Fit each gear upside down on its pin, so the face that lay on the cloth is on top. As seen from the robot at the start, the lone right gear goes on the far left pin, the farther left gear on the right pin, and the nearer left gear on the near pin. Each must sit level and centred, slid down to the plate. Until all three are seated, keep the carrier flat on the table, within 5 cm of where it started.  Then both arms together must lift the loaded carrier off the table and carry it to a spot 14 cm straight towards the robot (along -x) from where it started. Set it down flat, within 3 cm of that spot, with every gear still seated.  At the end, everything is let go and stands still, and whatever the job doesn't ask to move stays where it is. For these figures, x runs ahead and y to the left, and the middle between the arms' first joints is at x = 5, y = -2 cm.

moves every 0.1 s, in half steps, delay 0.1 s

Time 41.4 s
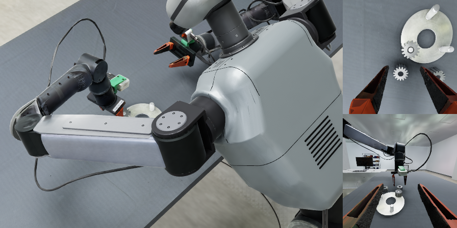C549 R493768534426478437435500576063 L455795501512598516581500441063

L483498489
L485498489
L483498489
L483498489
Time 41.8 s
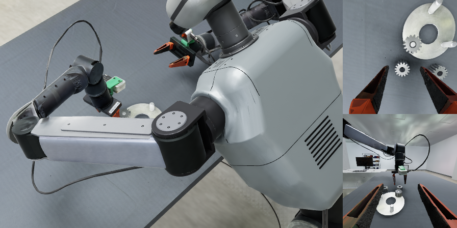C549 R493768534426478437435500576063 L452795499512598516581500441063

L486498491
L490498493
L494498496
L496496498
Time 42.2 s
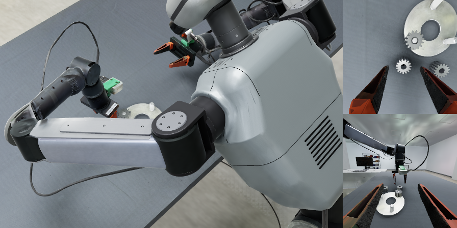C549 R493768534426478437435500576063 L451795498512598516581500441063

L498496498
hold
hold
hold
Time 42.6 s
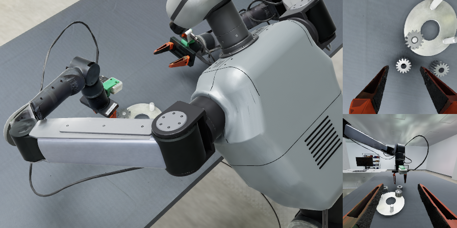C549 R493768534426478437435500576063 L450794498512598516581500442063

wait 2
L498520498500492500500
L496536498500488502500
L496542494500488502500
L500538492498490500500
L500528494498494500500
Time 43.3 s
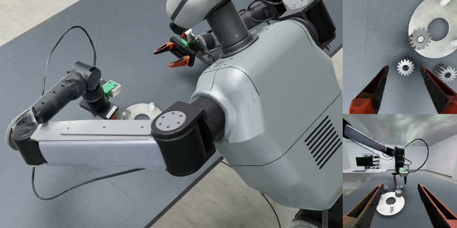C549 R493768534426478437435500576063 L450799498510598518585501447063

L500522498
L504520502
L504522502
L506520502
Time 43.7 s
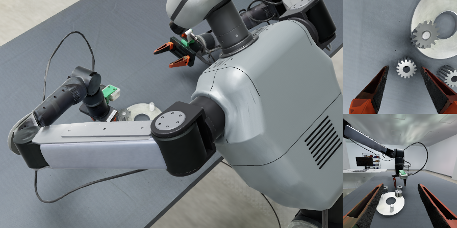C549 R493768534426478437435500576063 L449802497509598518586501449063

L508520502
L508516504
L506514502
L506510502
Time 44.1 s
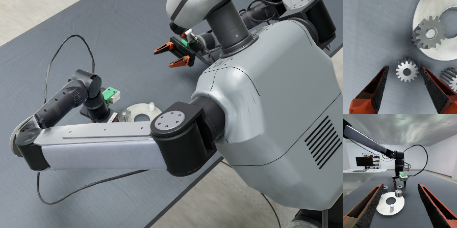C549 R493768534426478437435500576063 L449805497509598518586501450063

L506506502
L506504504
L506504504
L504504502
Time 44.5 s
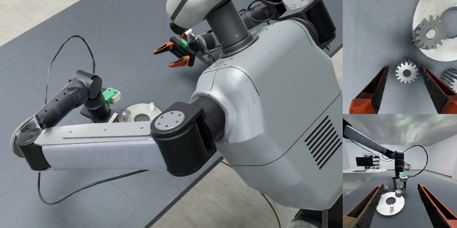C549 R493768534426478437435500576063 L449805497509598518586501449063

hold
hold
hold
hold
L500500500500500500460
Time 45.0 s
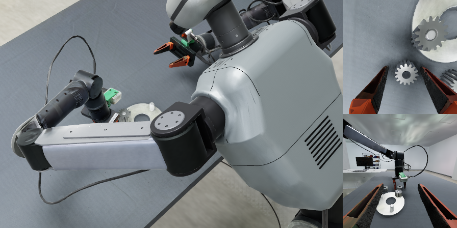C549 R493768534426478437435500576063 L450806498509598518586501449063

L500500500500500500460
L500500500500500500460
L500500500500500500460
L500500500500500500460
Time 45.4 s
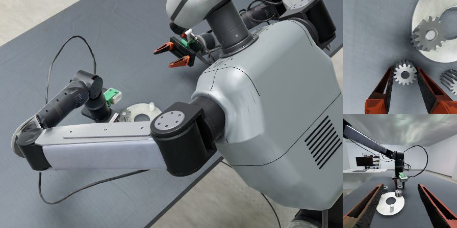C549 R493768534426478437435500576063 L450806497509598517586501449042

L500500500500500500460
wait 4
L500476500
L500452500
L500438500502498492490
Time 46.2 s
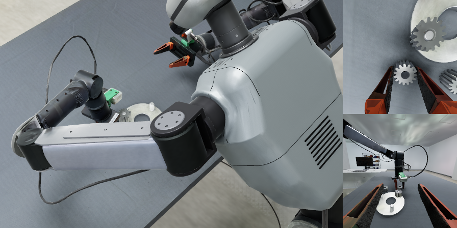C549 R493768534426478437435500576063 L452804497511598517586499449042

L492432506507496486490
L486440503509492476490
L488448503510490470490
L488454503508486466490
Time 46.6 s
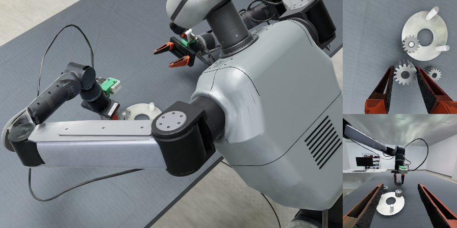C549 R493768534426478437435500576063 L454793498527594521586486451042

L488454505508488464490
L492456508508490462490
L493458510506488462490
L497462512504488462490
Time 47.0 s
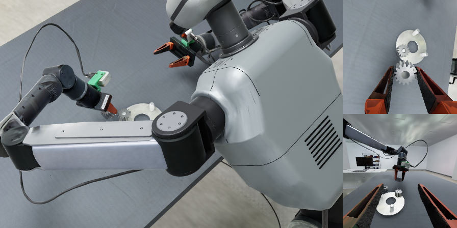C549 R493768534426478437435500576063 L455786499550582527582465454042

L503464514504490462490
L507466516504490462490
L511470517502490462490
L515474519502490460490
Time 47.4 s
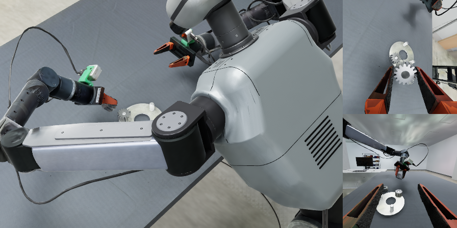C549 R493768534426478437435500576063 L456780501569565533572445458042

L521474521502490460490
L525478521500486460490
L527478523500484462490
R483500485 L527482523500482462490
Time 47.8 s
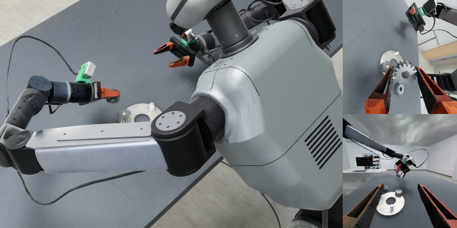C549 R493768534426478437435500576063 L460775505580544540559428463042

R465500470 L527482523500482462490
R458498462 L527486521500480464490
R452494451 L527486521500478466490
R456494454 L529486520502476466490
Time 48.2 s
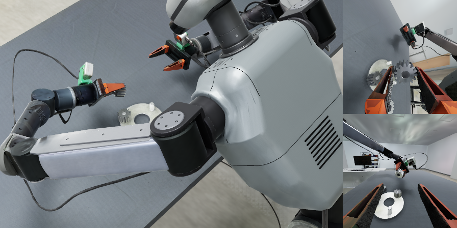C549 R487770530424480438436500577063 L465773511581524553545416470042

R460494460 L527488515502478468490
R473492473 L518492505499486480490
R481492479 L514494507501484482490
R485494485 L513488513503480478490
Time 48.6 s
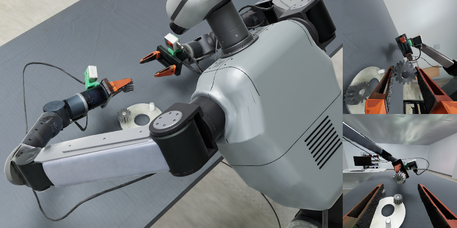C549 R482770526425480437436500577063 L469772515576510565535410474042

R487494485 L516492509501484480490
R491494487 L516492503501488482490
R494494492 L512490505503488484490
R496496494 L512492505501490486490
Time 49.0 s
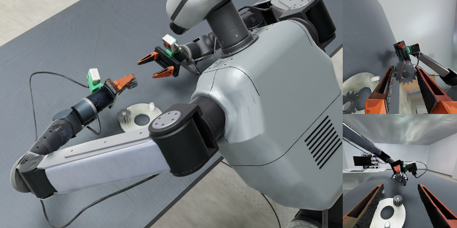C549 R481770525425480437436500577063 L471772517569502572529407476042

R496496494 L512492505501490486490
R496494494 L510490503503494490490
R496496494 L510490501501494490490
R498498496 L510490505503492488490
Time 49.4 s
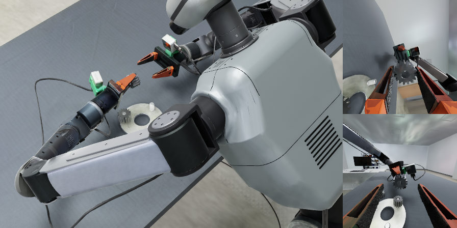C549 R481769524425479437435500576063 L473772519563497578524406477042

L510488501503496490490
L506492498
L502488498
L500488498
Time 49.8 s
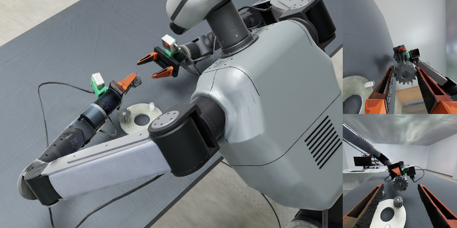C549 R481769524425479437435500576063 L474772519560495580522405478042

L500488498
L500488498
L502490498
L500492500
L500494500
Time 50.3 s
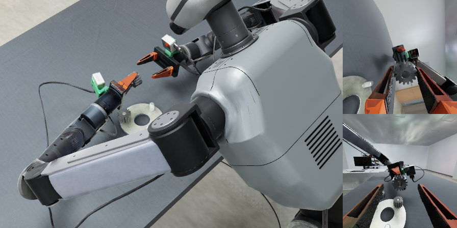C549 R481769524425479437435500576063 L474771519561494579521405477042

L500496500
hold
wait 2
R485502483502498498500
R472508466504498496500
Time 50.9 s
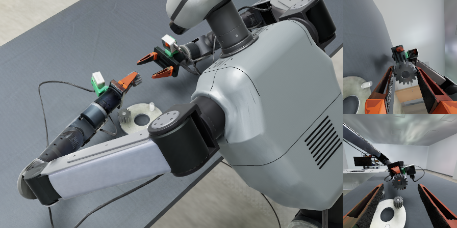C549 R480770523425480437436500577063 L474771519561494579520405477042

R466502462
R468500468
R477500481
R485500489
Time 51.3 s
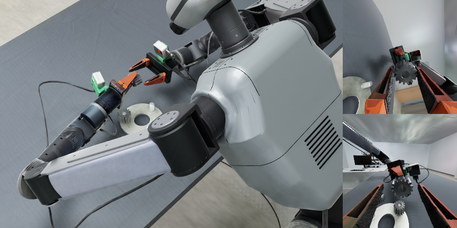C549 R474770516426481435434500575063 L474771519561494579520405477042

R490502499
R494502502
R496502504502502498460
R498502506500502498460
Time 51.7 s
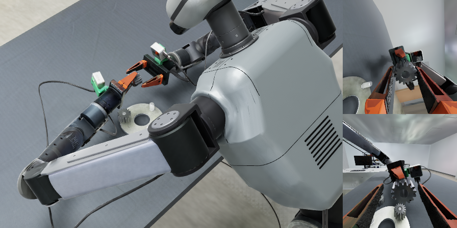C549 R473770515426481436434500576049 L474771519561494579520405477042

R500502506500502500460
R502502504502500500460
R500502504502500500460
R502502504500500500460
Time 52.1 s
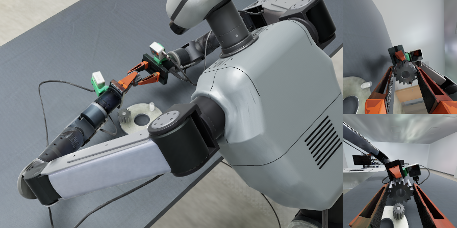C549 R473770516425482436435500576042 L474770519561494579521405476042

L498502500500500502518
L500502500500500502518
L500502502500500500515
L498506500
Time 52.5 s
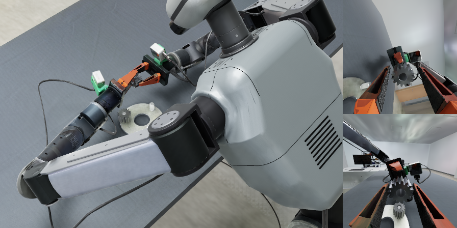C549 R473771515425482436435500576042 L474770519561493579521405476058

R498496502 L500506500
R498496500 L500506500
R500496500 L498504500
R512500505511492491490 L477504481498502502505
